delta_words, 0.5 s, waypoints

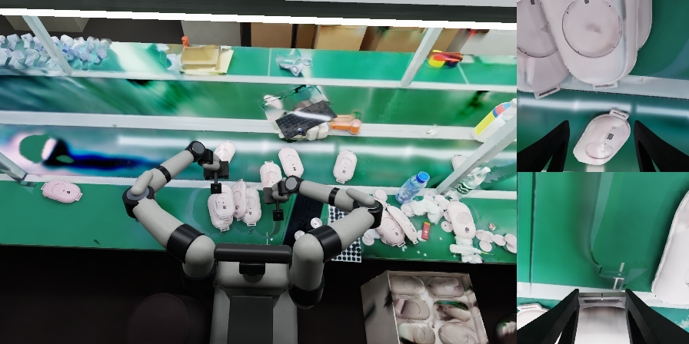R 77 1240 580, -2 97 25, -100 1 -9, 36. L -165 1170 646, 0 100 9, -100 0 -6, 53. Camera 1310, 0 87 50, 100 -1 0

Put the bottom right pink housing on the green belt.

R left 20 down 10 away 120 tipnear 1 ccw 3 tipleft 1 close 36 L right 1 tipaway 0 open 1
